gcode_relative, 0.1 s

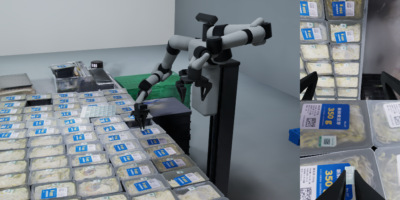R 366 4 89, 7 64 -77, 100 -9 1, 12. L 297 450 397, 3 0 -100, -100 1 -3, 89. Camera 920 1635 878, -32 -88 -34, -94 34 0

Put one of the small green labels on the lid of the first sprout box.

T1 G91 G1 X0.1 Y1.8 Z-2.4 A0.0 B0.0 C0.0 S10.2
